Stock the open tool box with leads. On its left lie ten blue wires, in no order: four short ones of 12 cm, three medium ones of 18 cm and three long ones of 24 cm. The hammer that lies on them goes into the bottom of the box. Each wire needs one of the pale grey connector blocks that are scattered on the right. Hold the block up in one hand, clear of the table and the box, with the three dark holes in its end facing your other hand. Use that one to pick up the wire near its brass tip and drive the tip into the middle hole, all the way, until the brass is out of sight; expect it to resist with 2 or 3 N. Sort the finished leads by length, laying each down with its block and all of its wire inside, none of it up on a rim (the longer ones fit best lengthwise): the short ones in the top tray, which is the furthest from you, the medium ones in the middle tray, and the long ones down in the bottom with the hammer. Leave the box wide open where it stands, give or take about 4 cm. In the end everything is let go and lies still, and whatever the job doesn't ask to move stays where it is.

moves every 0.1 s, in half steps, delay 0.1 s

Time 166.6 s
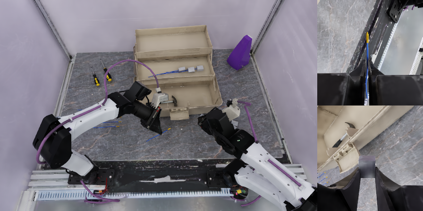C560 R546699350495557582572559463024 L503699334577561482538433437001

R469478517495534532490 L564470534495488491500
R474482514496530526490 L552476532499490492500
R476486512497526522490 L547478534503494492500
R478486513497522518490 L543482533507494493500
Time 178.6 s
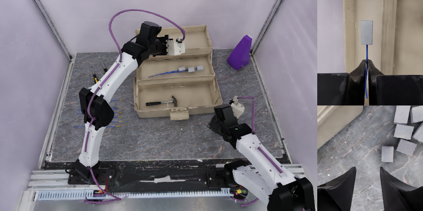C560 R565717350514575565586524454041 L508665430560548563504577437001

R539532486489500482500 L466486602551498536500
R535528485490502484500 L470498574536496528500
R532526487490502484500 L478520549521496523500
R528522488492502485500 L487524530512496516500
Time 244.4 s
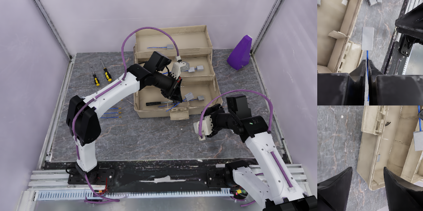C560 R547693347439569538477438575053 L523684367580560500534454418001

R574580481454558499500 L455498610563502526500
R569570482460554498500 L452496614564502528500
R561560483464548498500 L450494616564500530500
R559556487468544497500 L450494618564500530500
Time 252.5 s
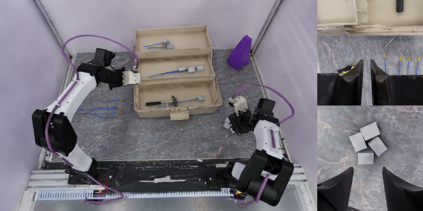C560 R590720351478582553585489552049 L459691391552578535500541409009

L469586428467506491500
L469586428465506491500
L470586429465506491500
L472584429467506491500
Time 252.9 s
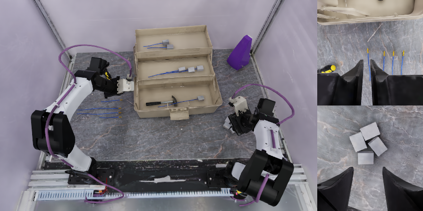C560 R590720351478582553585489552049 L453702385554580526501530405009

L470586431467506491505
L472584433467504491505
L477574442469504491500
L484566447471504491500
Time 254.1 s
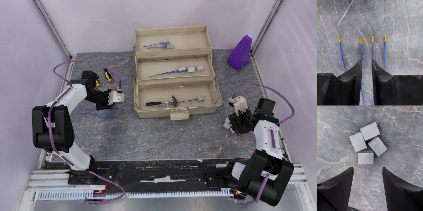C560 R590720351478582554585489552049 L441718376554583515500518402014

L503542454475502492500
L507536455475502490500
L509534455477502490500
L511532457477502490500
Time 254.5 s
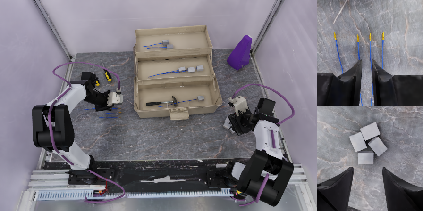C560 R590720351478582554585489552049 L440720376554583514500516401014

L511532457477500490500
L510530459477500490500
L508526463479500493500
L506516475484500496500
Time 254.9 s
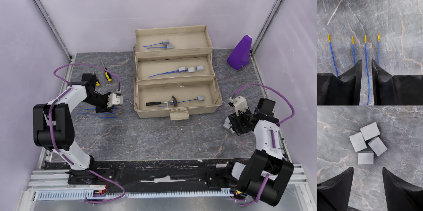C560 R590720351478582554585489552049 L440723373556582510500512401014

L504504484492500497500
L503500492
hold
hold
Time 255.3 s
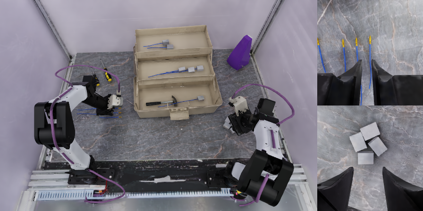C560 R590720351478582554585489552049 L441724371558581506500507400014

L499496504
L499496504
L499496504
L497496504
L499496504
L500498502
L500498502
L500498502
R500510500498500502500 L500506502500500500500
R502520500495502503500 L500514502498500502500
R502530500491502505500 L498530502494500501500
R502536502491502505500 L498546500492500501500
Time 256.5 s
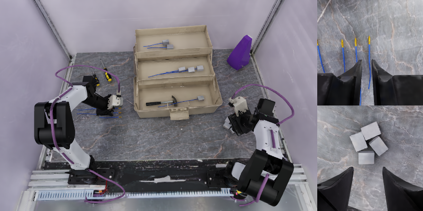C560 R589721351478582552585490552049 L441724370558581505500506400014

R505538507491500505500 L498552500490500500500
R507534509493502503500 L498548500492500501500
R508524511 L498532502
R508514511 L497522504
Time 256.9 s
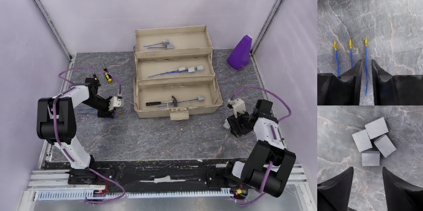C560 R589727350475585547585497552049 L441730370558581501500501400014

R508506511 L498516502
R508504511 L498516502
R507504509 L498516500
R507504507 L498516500
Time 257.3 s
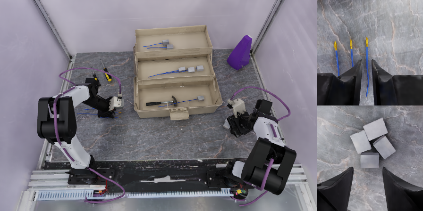C560 R589728351475585547585496552049 L441730370558581501500501400014

R503508505 L498518500
R502510502498500502500 L498516500
R500520500493500503500 L498512502498500500500
R500526500491500505500 L500510502
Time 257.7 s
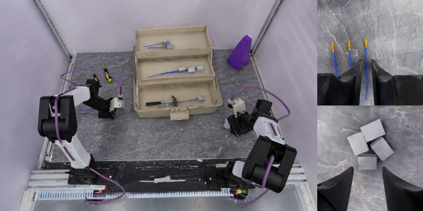C560 R590729351475585547585496552049 L441733370558581500500500400014

R502526500493500505500 L499510504
R502520502495500503500 L499510504500500500500
R501512504 L499510504
R499506504 L500512502498500502500
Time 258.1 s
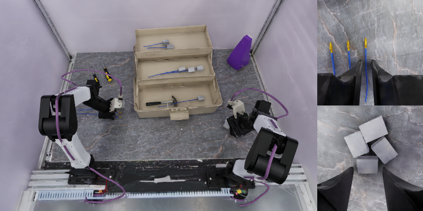C560 R590733351473586543586501551049 L441734370558581500501499400014

R498502502500498500460 L500512502498500502487
R498502500498498500460 L500512502498500502487
R496500499498498502463 L499512504498500502492
R496500499498498502470 L499512506
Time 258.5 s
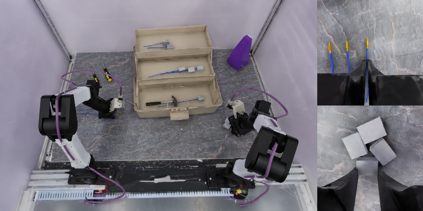C560 R590734351474586544586500551032 L441734369558581499501498400001

R498500500498498502470 L497512506
R498500500498498502470 L497512506
L495512507
L497512506
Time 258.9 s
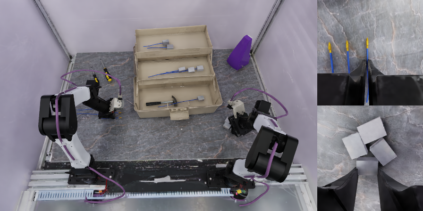C560 R590734351473586543586501551032 L441734369559581499501498400001

R498488498502500498490 L497500506503502505500
R499478496505500497490 L497488506506502503500
R499452496513500494490 L495460505512502504500
R499428496520500491490 L495432505517502505500
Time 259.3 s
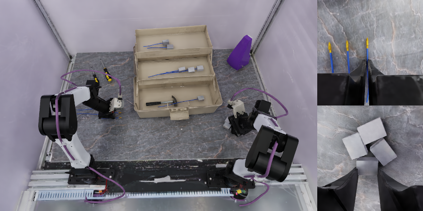C560 R590733351473586543586501551032 L441734369559581499501498400001

R500426500522500489490 L497426506519502505500
R500440500518500491490 L497428504517502505500
R500466500509500495490 L496452499510502503500
R500480500 L497472495
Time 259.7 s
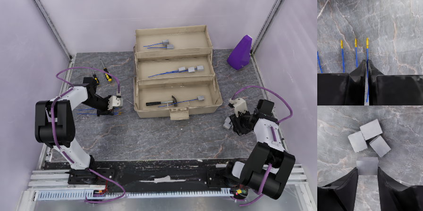C560 R590725351477583550586493551032 L441727371559581506501506400001

R501482504 L496478497
R503482507507500497490 L498478500
R505482509507500497490 L496478501
R505480509509500497490 L496478501
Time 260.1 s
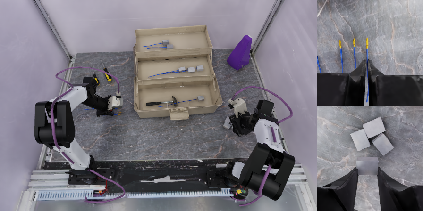C560 R589725350476584549586494551032 L441726370559581505501505400001

R504482511509500497490 L497478504
R504482511507500497490 L499480508
R503488509 L499486508
R501494504 L499494506
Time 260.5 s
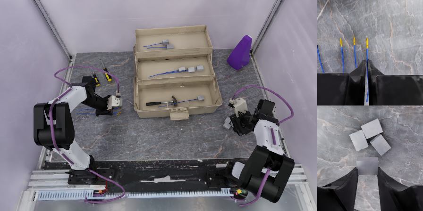C560 R590723351477583552586492551032 L440724370558581506501507400001

hold
hold
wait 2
R503502492495498503490
R508504485491496507490
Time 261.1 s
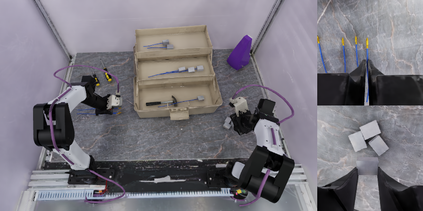C560 R590722351477582552586491551032 L440723370558581506501507400001

R505528468484496512490
R503556454478496513490
R494568448476496514490
R490568460482496509490
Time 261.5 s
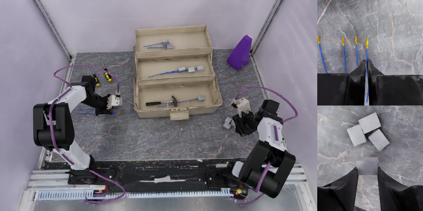C560 R592724348475584548586497551032 L440723370558581506501508400001

R488566472489496506490
R491552482495496503490
R495540491
R497528495500498500519
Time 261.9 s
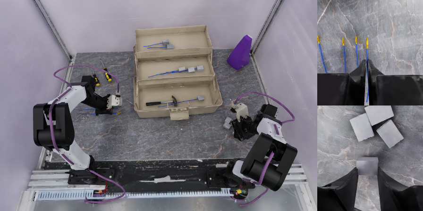C560 R591731345472586543585503552032 L440723370558581506501508400001

R497524493500498500519
R496524489498498502518
R492524487
R490524484495498503500
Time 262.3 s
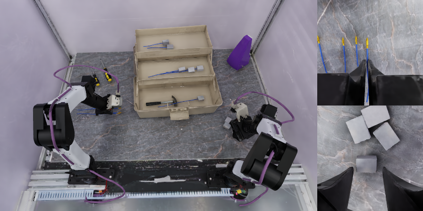C560 R592731346472585544585500552049 L440723370558581506501508400001

R490524484495498503500
R492520487495498503500
R497512493
hold
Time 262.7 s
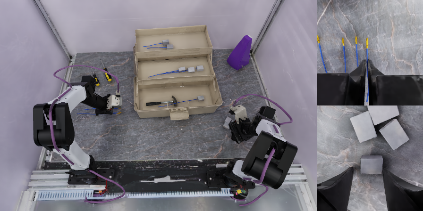C560 R591734344471586542585503553049 L440723370558581506501508400001

R505476509500504498500
R510448516501510496500
R510442516495524495500
R510438514491538495500
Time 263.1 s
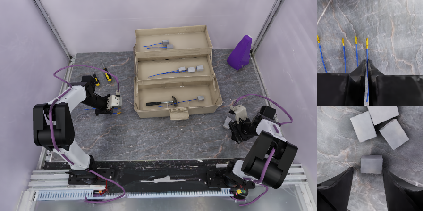C560 R591733345471586543585503552049 L440723370558581506501508400001

R507450507484550496500
R507464497480558499500
R510470498480564499500
R512470500484566498500
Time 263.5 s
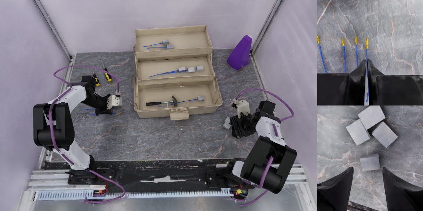C560 R591728346478588543593506536049 L440723370558581506500507400001

R514468504486566496500
R515466506490566497500
R517466507493568495495
R517466507493568495495
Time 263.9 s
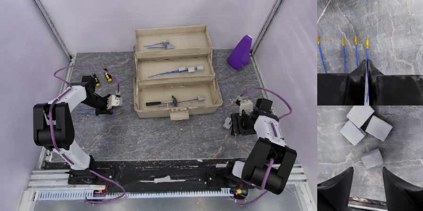C560 R591727346489591540599509507049 L440723370558581506500507400001

R515466508495568493495
R515464510497568493500
R515464508499568492500
R517462509502568490500
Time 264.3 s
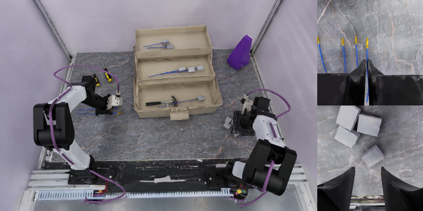C560 R591727345497592538598510483044 L440723370558581506500507400001

R519462511503568490500
R519464511505570491500
R519466509505570491500
R519466509508570489500
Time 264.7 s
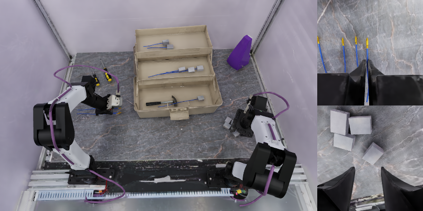C560 R591726345507593536590509458044 L440723370558581506500507400001

R519468505508570489495
R520470503508570487495
R522472501510568487500
R522472501510568487500
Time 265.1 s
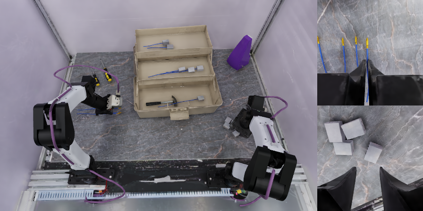C560 R591725346518592534576510435040 L440723370558581506500507400001

R522474499510560487500
R522476499508552487500
R520478499506538489500
R521480497504526488500
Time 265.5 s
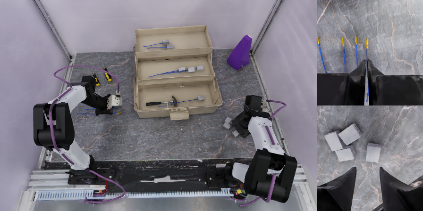C560 R592724346526591532558512419040 L440723370558581506500507400001

R519480497504518488500
R518480499502514488500
R518480499502512488500
R519480497502510488500
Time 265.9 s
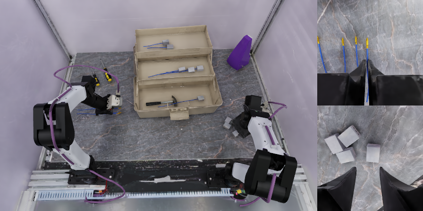C560 R592723346527591531555512417040 L440723370558581506500507400001

R516480498502508488500
R514482502503506490500
R509486505503504492500
R507492507
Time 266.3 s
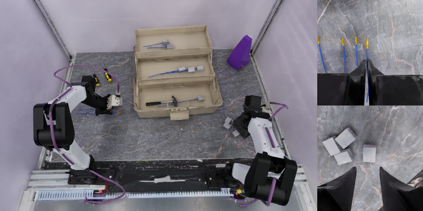C560 R594722345532590530552510415040 L440723370558581506500507400001

R503496505
hold
hold
hold
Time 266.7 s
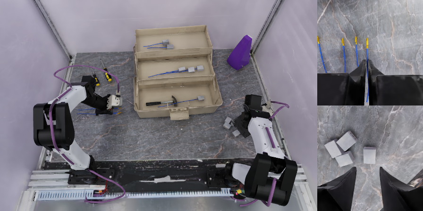C560 R595721346534589531551510415040 L440723370558581506500507400001

hold
R500516502496500499500
R502530502492500499500
R502544502490500497500
R503554505488500496500
R504542503495500495500
R505534497
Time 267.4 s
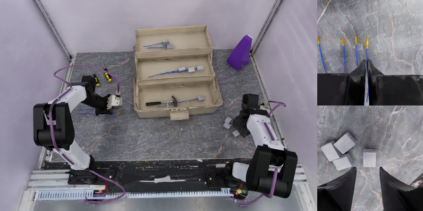C560 R595725347535590527552505415040 L440723370558581506500507400001

R503526492
R502522490
R500522488
R498522486
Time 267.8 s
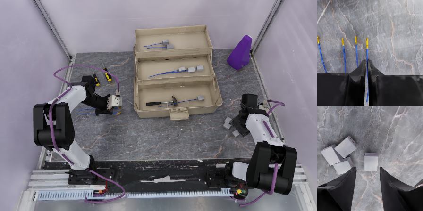C560 R595726348536589527552505415040 L440723370558581506500507400001

R498524488494502501500
R499518496
R500522500494500501500
R500528500491500503500
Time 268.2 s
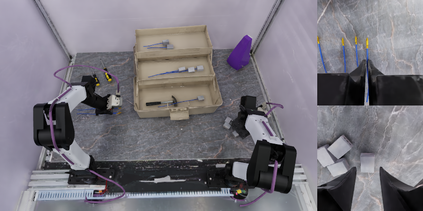C560 R595729346536590525552503414039 L440723370558581506500507400001

R500530498490500502500
R500526498491500503500
R500518500
R500510500
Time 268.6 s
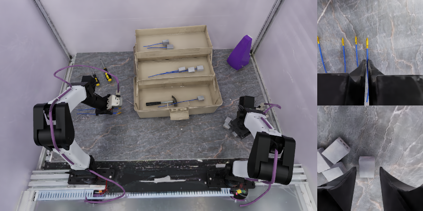C560 R595732346535591521552500414039 L440723370558581506500507400001

R500508498498500500461
R499508496496500501461
R499506496496500501475
R499506496496500501478
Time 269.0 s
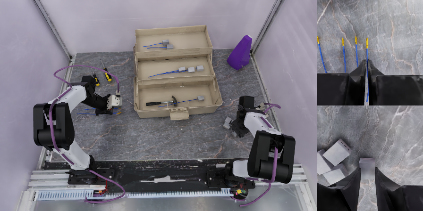C560 R595733347535591522552500414024 L440723370558581506500507400001

R499506494496500501478
R499506496496500501478
R499506496
R499506496
R499494496500500500490
R499482496504500499490
R499458494512500498490
R499432494521500495490
R499430494521500495490
R497444491515500496490
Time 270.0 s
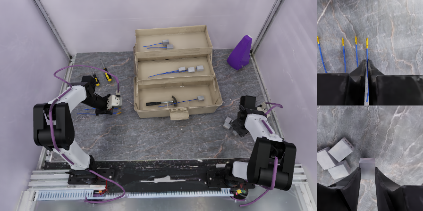C560 R595728347537589528552505415024 L440723370558581506500507400001

R496472487
R498486490
R499488496
R500486500
